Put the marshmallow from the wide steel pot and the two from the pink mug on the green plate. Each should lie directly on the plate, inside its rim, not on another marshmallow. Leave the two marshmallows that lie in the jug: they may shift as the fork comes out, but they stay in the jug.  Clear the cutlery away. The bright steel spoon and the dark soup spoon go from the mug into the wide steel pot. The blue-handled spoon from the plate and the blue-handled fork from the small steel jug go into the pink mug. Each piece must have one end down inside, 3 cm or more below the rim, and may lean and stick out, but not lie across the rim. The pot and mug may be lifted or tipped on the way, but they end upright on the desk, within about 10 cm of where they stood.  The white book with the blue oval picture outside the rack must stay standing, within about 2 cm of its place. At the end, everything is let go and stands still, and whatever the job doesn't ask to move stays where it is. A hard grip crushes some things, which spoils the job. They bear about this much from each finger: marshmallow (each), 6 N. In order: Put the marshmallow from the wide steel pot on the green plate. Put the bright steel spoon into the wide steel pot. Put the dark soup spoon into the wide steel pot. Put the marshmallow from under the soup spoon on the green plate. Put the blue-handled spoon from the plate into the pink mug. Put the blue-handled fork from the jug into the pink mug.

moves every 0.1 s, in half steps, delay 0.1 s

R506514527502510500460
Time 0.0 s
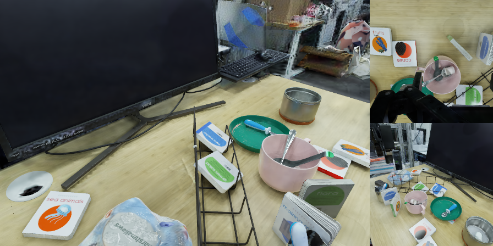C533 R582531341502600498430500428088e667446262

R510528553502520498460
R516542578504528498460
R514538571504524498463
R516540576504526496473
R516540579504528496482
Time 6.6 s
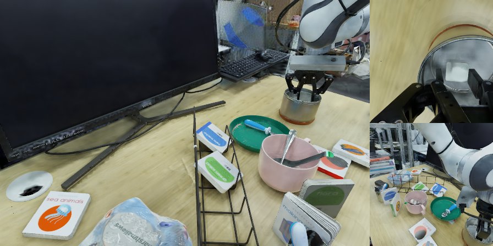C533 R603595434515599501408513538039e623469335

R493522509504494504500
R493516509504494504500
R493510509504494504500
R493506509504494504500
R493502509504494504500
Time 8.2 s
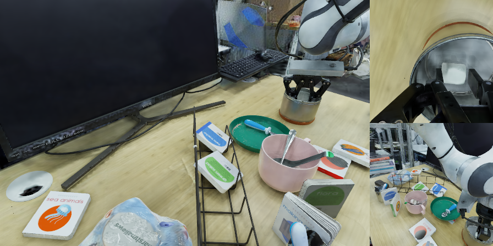C533 R603599435513599504407511535039e623471336

R500496498
R500496498500500500486
R500496498500500500486
R500496498500500500489
R500496498
R500496498
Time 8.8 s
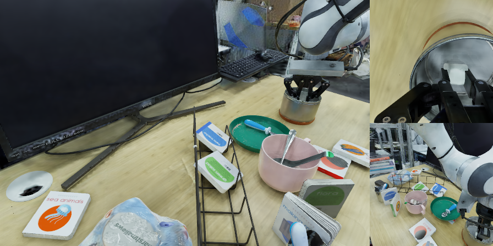C533 R603599435513599504407511535025e623471336

R500496498
hold
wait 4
R500480498
R498460498
R496430498
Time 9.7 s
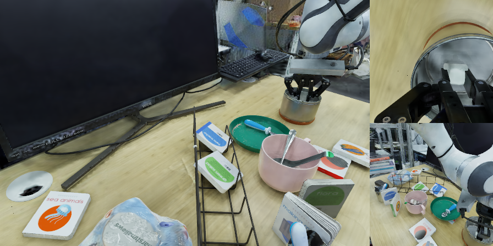C533 R602597436512599504407510536025e624469335

R498408494
R499386492
R499370490
R501402492
R504440494
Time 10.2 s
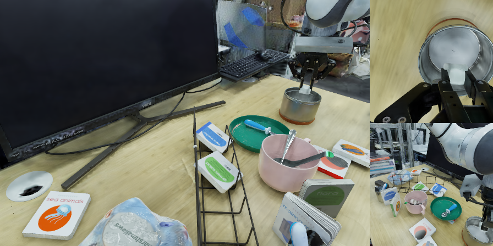C533 R601578435511599505407508536025e626463330

R506478498
R508502501496500494500
R508508501496500494500
R508508503496500494500
R506506504
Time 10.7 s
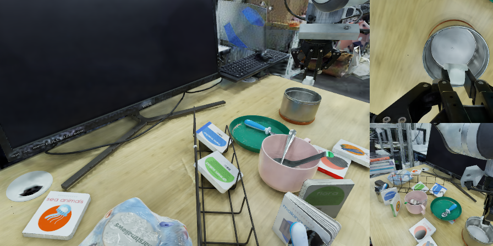C533 R601575434511599504407509536025e627461327

R503504508
R501502510
R501500512
R499498508
R500498506
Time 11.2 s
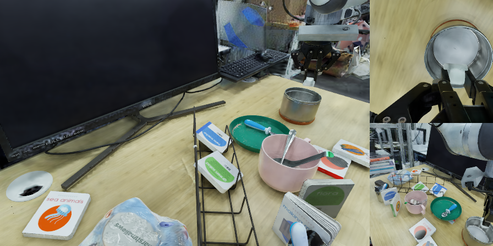C533 R602576435513599503407511535025e626462328

hold
hold
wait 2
R480504474500504502500
R462506453500504504500
R443508429500506506500
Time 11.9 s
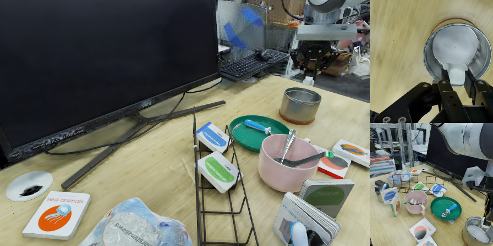C533 R600576434513599503407511535025e625462328

R451506434499506508500
R448502426501506510500
R448498424501506512500
R441498415503508512500
R452496428503508512500
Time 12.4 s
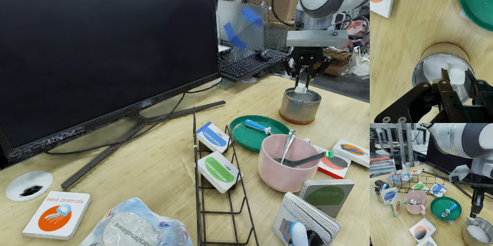C533 R591578425513599501408511537025e624460325

R448498424503508512500
R446500421501508514500
R439502413501508514500
R452500428503508514500
R450500426503508514500
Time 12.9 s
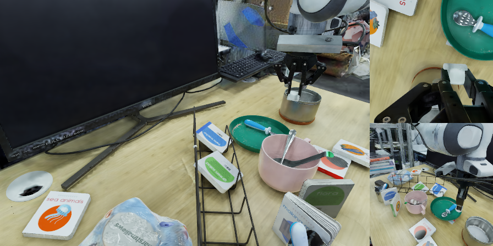C533 R580579412509600500408509539025e623457319

R448500422503508514500
R441500415501510514500
R453498430501508512500
R453510430501508512500
R453522430503508512500
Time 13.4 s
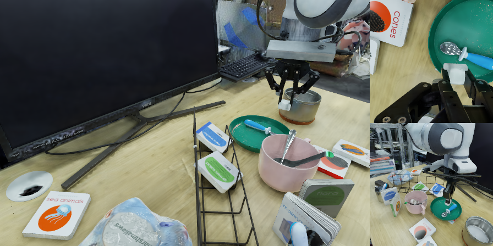C533 R571581402506600499409506541025e622455315

R461524437503508512500
R468544445501506510500
R477558456501506510500
R484558469501506510500
R490564479501506508500
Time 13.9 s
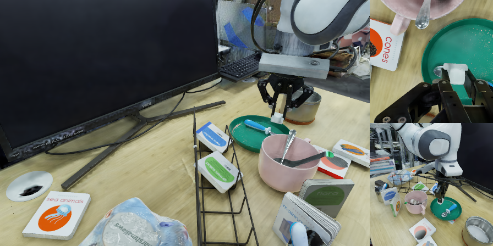C533 R566587394504600499409504542025e620455315

R491560485501506508500
R491552489502506506500
R489544491504506506500
R489534491504504506500
R489528491504504506500
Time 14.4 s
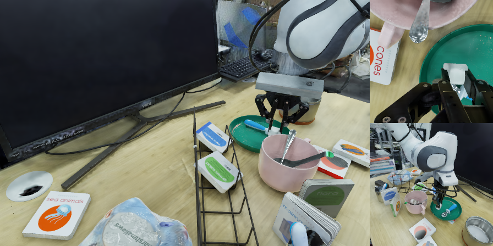C533 R565598393503600499410503543025e617459318

R491522491502504506500
R492522493502506506500
R492522493501506508500
R492522495501506508500
R492518495501504508500
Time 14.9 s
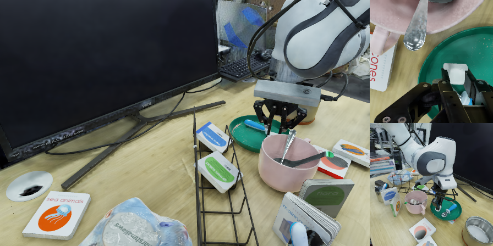C533 R565602393503600499410503543025e616461319

R492512495504504506500
R492506495504504506500
R492502495504504506500
R492502493502504506500
R492502493502504506500
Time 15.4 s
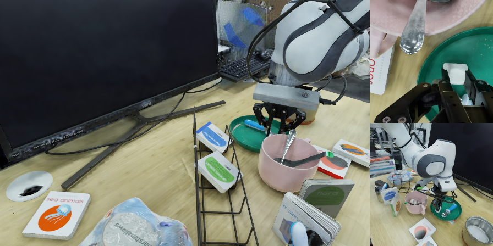C533 R565603393503600499410503543025e615461320

R494502494502504506500
R498502494
R500500494
R502498496
R502496498
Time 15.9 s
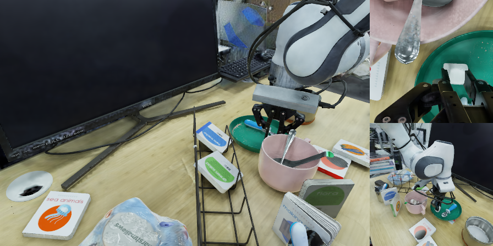C533 R564604392500600500411500545025e615461320

R502494500
R502494500
R502494500
R502494498
R502496498
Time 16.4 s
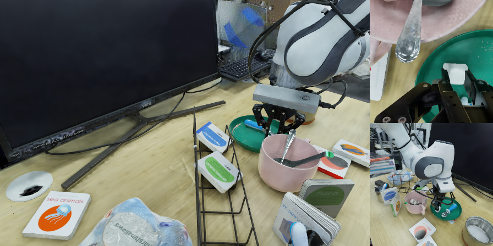C533 R564603392500600500411500545025e615461320

R502498498
R500498498
hold
hold
R502500498500498498514
R502500498500498498514
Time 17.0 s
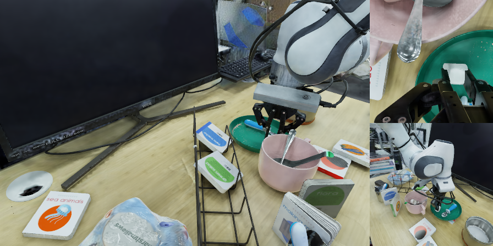C533 R564603392500600500411500545026e615461320

R502500500500498498512
hold
hold
hold
hold
hold
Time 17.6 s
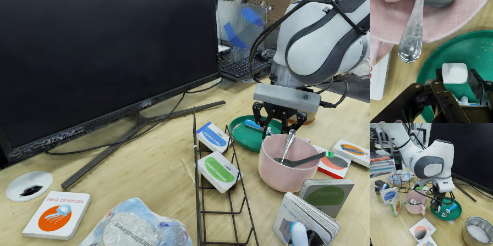C533 R564603392500600500411500545039e615461320

hold
hold
hold
hold
hold
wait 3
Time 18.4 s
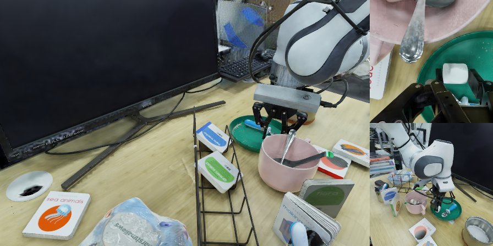C533 R564603392500600500410500544039e616460319

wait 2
R498452500
R498404500
R497366492500502502500
R497348482
R500380452500508502500
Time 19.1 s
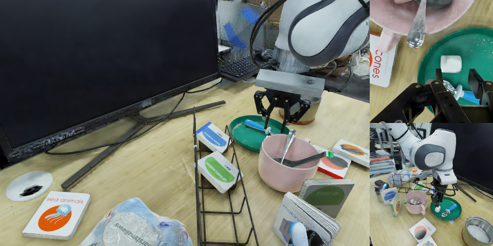C533 R564589392500600500410500544039e620456314

R502420426500510500500
R505460414500510500500
R507488414500510500500
R506500424500510500500
R507502436502510500500
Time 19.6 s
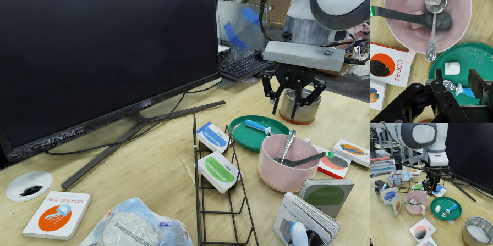C533 R563577380501600499412501548039e627449303

R504502448502508500500
R501502458504506502500
R499502468504506502500
R496502474504506504500
R496502478506506504500
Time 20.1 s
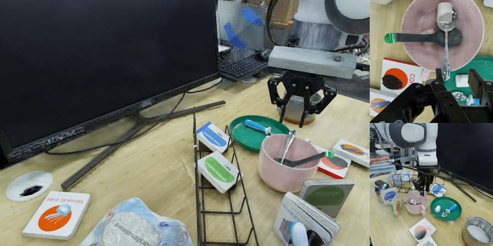C533 R564577372502600498414503551039e629447299

R494502479506504504500
R494504479506504504500
R493504483506504504500
R493504489506504504500
R494502496504502504500
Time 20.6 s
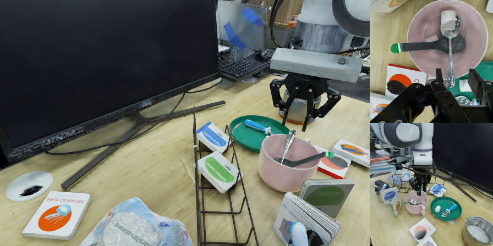C533 R564577369502600498415503552039e631446298

R494502498504502504500
R494504500504502504500
R494504500504502504500
R494504500
R496502500
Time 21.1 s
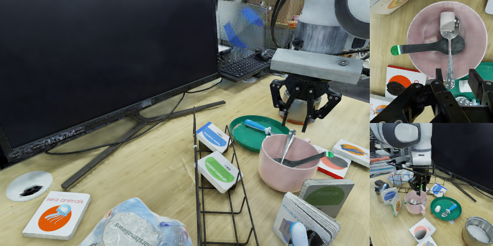C533 R564577368501600499415501553039e631446297

hold
hold
hold
hold
hold
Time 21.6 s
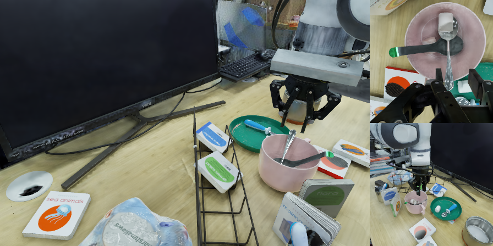C533 R563577368500600500415500553039e631446297

hold
hold
hold
R502528502500500500486
R504548504500500500486
R504552506500502500488
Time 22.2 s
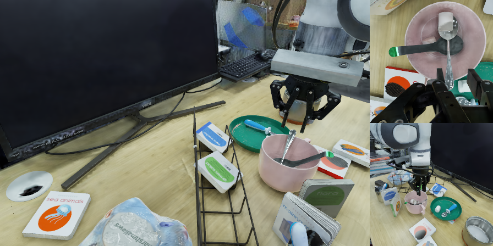C533 R564578368500600500415500553032e631446297

R502560506
R497558508
R495554508
R496550506
R494538506
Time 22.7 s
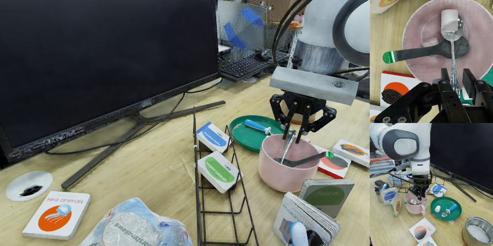C533 R565587369500600501416500554025e627448301

R494532506
R494530506
R494530506
R494530504
R494532504
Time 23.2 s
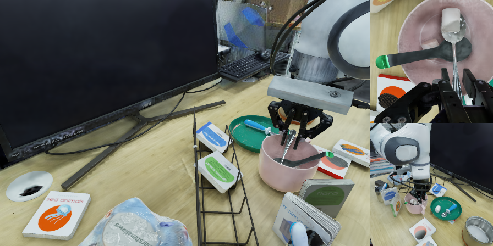C533 R565591369500600501416500554025e625449303

R494528504
R494522504
R494518504
R494514504
R494512504
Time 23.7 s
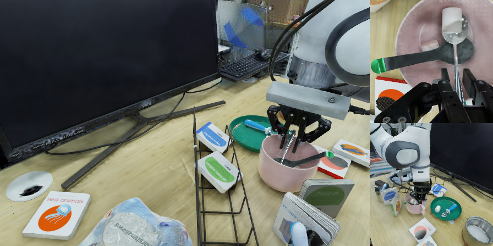C533 R565593369500600501416500554025e624450304

R494510504
R494508504
R494504506
R496500506
R496498504
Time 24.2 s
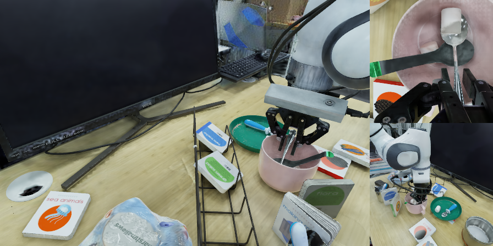C533 R564594369500600500416500554025e623450305

hold
hold
hold
R502500496
R502500496
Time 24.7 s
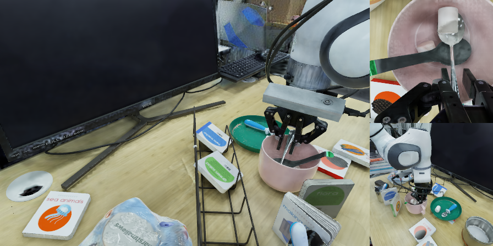C533 R564594370500600500416500554025e623451305

R502500496
R502500496
R502500496
R502500496
R504500498500500500475
R504500498500500500475
R504500498500500500479
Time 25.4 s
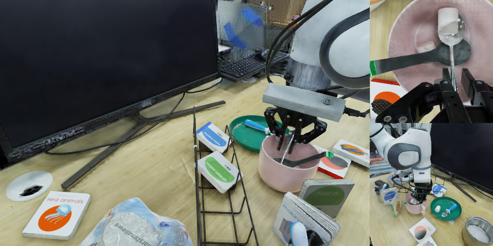C533 R563594369500600500416500554012e623451305

R504500498500500500488
R504500498500500500490
R504500498500500500490
R504500498500500500490
R504500498
R504500498
R504500498
R504500498
R504488498494500504490
R504476498487500507490
R504460500481500511490
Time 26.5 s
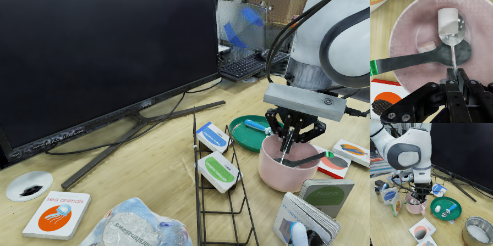C533 R564594369499600498416500554010e623450305

R501446508477500512490
R497430514475498516490
R491424515474498518490
R489418513479498514490
R487418511483500513490
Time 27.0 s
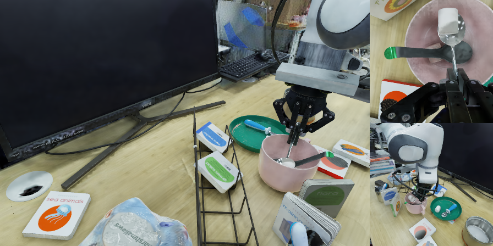C533 R566586369490598482416501554010e627449304

R487414509489500507490
R487412509494500506490
R489434509
R491456509
R495476508
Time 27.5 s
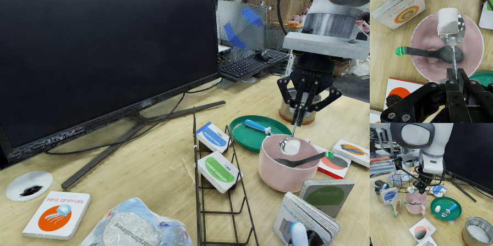C533 R565574369487597478415500553010e631447301

R495486510
R495490510
R495490510
R495492508
R496496506
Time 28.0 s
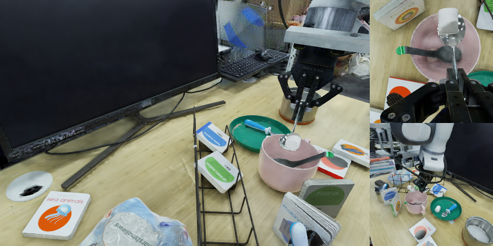C533 R565572370486596477415500553010e632446300

hold
hold
hold
R502504500
R502504500
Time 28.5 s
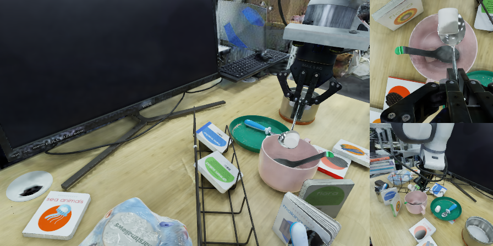C533 R564572370486596477415500553010e632446301

R502504502
R502504502
hold
hold
hold
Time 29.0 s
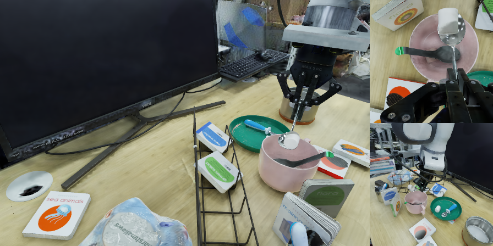C533 R564572370487596477416501554010e632447301

hold
hold
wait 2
R496500520500498500490
R491500541500494500490
R481502567500484500490
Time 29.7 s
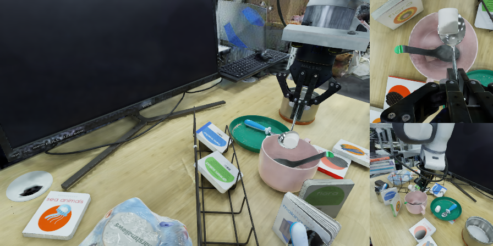C533 R564572372487597478415501553010e631448303

R473504584500474500490
R474508578498470500490
R467510582498464502490
R463510585498460502490
R463508581498460502490
